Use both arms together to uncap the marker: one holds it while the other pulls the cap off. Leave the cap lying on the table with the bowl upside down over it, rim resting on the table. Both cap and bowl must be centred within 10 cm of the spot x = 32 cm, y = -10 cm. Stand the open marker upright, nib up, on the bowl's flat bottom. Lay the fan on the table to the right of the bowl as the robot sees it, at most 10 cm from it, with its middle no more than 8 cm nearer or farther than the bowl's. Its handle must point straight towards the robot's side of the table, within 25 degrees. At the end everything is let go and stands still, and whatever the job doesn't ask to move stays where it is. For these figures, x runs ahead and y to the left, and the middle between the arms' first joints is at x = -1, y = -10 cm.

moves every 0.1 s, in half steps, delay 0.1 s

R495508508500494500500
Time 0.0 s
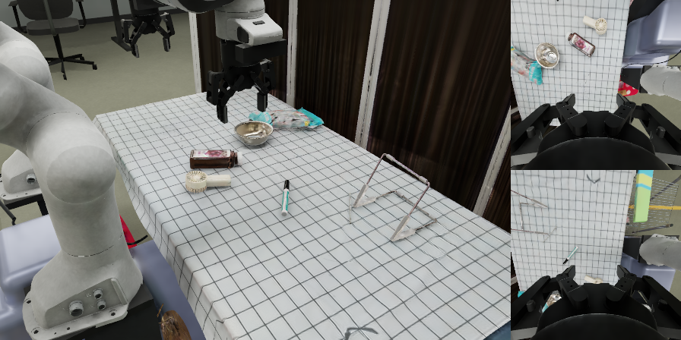C533 R498587438501600500417501444085e399503372 L430585542503600500417503444085e328504477

R492516517501490497500
R481534535501480495473
R476546545500474493473
R480534533500482496476
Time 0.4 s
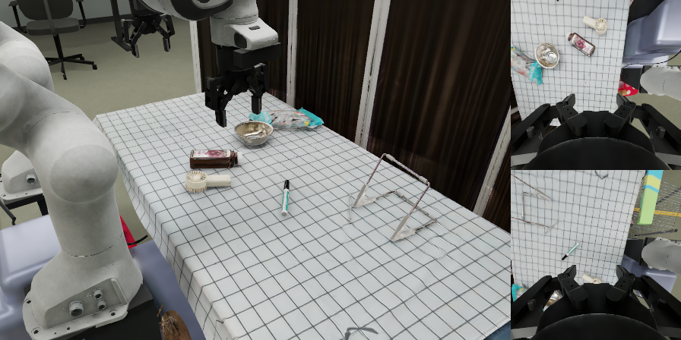C533 R494593444504600500426503433072e400503371 L430585542503600500417503444085e328504477

R483530534501482497486
R481532542500476496495
R476538545500478496500
R477538542500478496500
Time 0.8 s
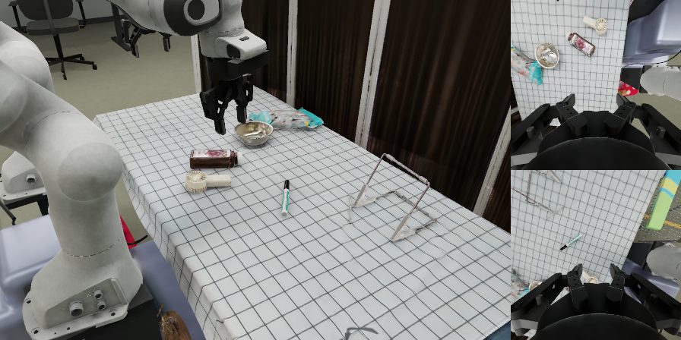C533 R490600452507600500438505422057e403502372 L430585542503600500417503444085e328504477

R479534543501474495500
R477534542499478494500
R477538542499478494500
R480536545499474494500
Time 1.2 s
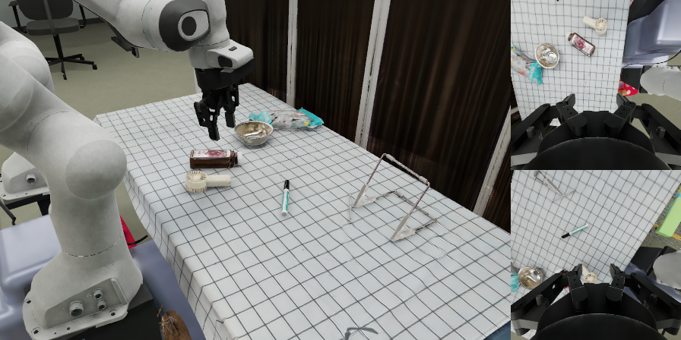C533 R485606460511599501453507412057e407500375 L430585542503600500417503444085e328504477

R478534541500478496500
R478538541497478495500
R479538543498474492500
R480538540499478494500
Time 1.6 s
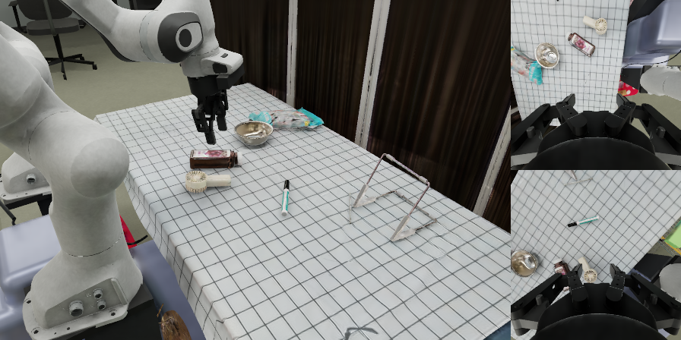C533 R480614470515599502471507405057e413497380 L430585542503600500417503444085e328504477

R481540537497478495500
R482542539496474493500
R480540540497478495500
R483546534497478495500
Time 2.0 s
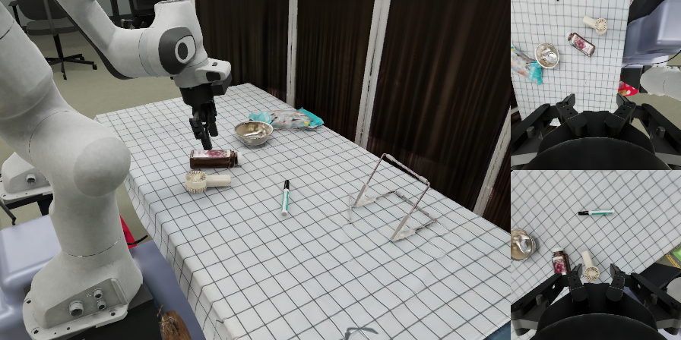C533 R475623477518598503488505401057e419496390 L430585542503600500417503444085e328504477

R488546531496476493500
R485548530498478492500
R493542523499484494500
R501532513497486495500
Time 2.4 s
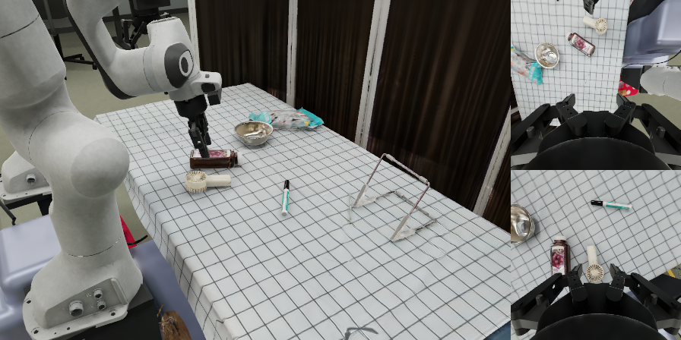C533 R472632483522597504504503400057e426495400 L430585542503600500417503444085e328504477

R497530511498488497500
R497526511498490497500
R497520507498492497500
R499514505499494498500
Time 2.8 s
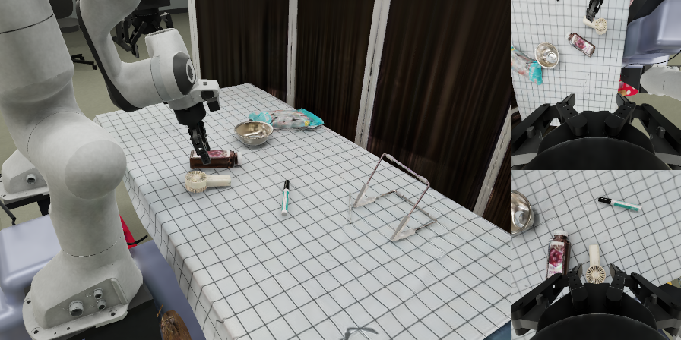C533 R472637484524597504513501401057e430496405 L430585542503600500417503444085e328504477

R499512505500494500500
R500514504499494498500
R499516505
R499516505499496498500
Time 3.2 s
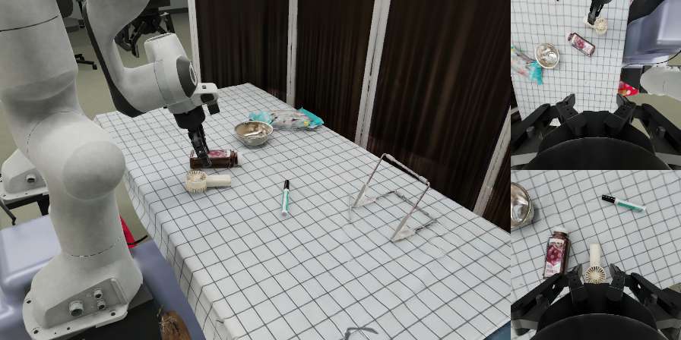C533 R471640485525597504516500401057e432496408 L430585542503600500417503444085e328504477

R499510503
R501504502
hold
hold
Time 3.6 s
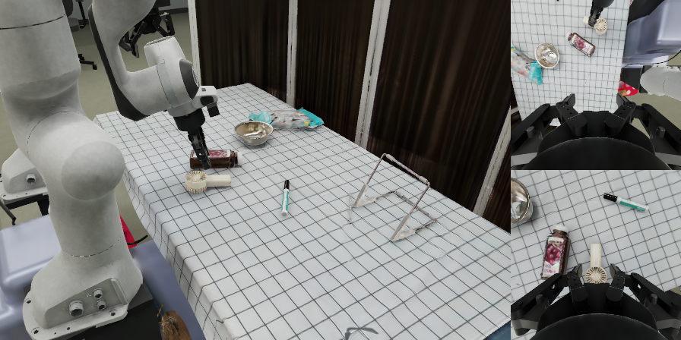C533 R471641485525597504518499402057e436497410 L430585542503600500417503444085e328504477

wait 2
R504514502
R507528503
R513546502
R515546502
R514540503
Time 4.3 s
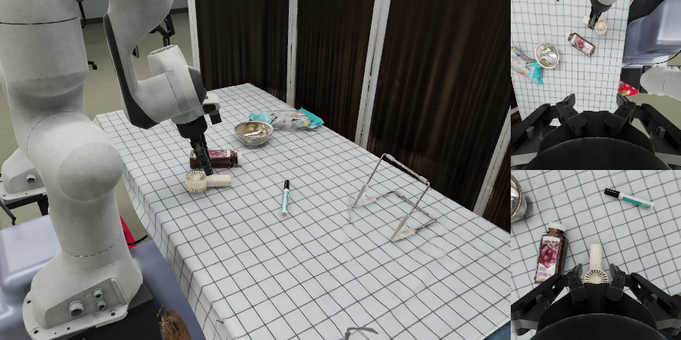C533 R473649485525597504518499402057e442499415 L430585542503600500417503444085e328504477

R508524505
R507518503502498499500
R507518503
R507520500
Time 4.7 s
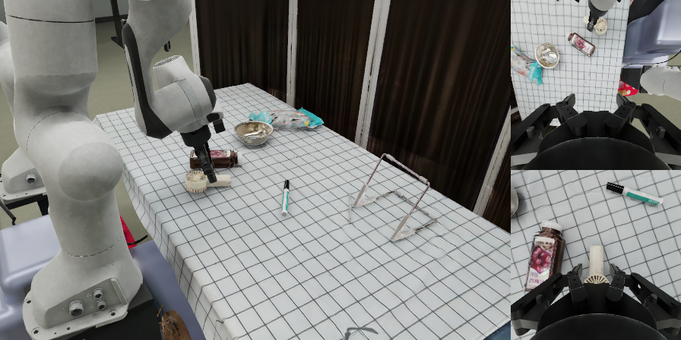C533 R475654486525597505519500402057e448502419 L430585542503600500417503444085e328504477

R505518501
R504512502
R504510502
R504512502
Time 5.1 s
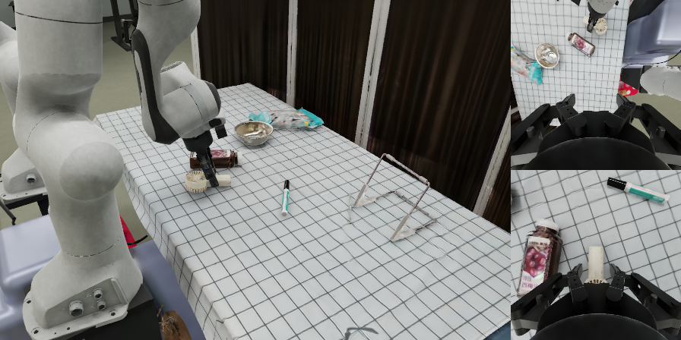C533 R475657486525597505518500402057e451504422 L430585542503600500417503444085e328504477

R504514502
R503510501
R503502501500500500460
R502498499500500500460
